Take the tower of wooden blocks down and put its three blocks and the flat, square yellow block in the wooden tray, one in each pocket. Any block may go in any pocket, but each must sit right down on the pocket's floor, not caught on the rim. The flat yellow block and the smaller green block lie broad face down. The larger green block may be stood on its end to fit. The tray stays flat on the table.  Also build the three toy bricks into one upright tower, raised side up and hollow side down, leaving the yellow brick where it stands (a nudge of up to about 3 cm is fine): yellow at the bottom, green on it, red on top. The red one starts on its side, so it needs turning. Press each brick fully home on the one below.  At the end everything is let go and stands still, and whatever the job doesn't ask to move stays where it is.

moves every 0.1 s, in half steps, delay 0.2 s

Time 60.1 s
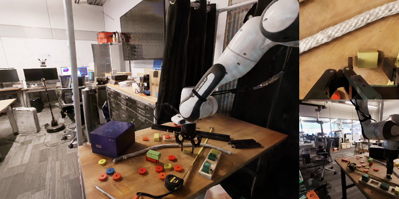C515 R544620428499600500592501462048e592479353

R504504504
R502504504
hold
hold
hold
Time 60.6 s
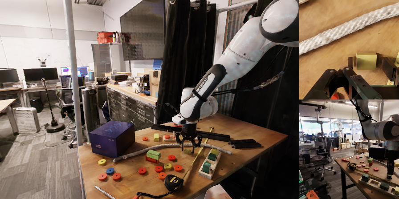C515 R545621429499600500592501462048e592479353

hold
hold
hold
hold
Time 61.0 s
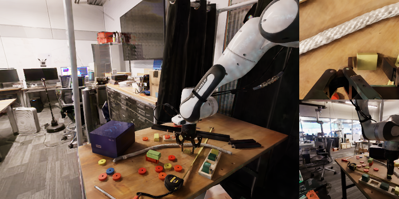C515 R545621428499600500593501462048e592479353

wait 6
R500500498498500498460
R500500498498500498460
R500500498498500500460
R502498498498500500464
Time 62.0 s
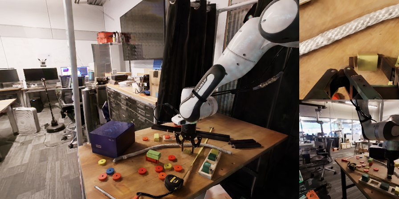C515 R544621429499600501593501463036e592479353

R502498496498500500469
R502498496498500500469
R505474492498502500469
R509452487
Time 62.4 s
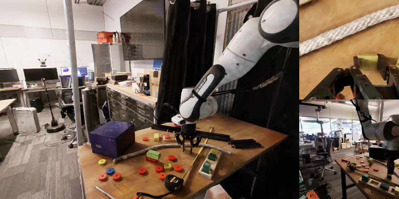C515 R544620429499600501593501463031e592479353

R522442463500510500490
R538436440500514502490
R551440419502520502490
R562450404502522500490
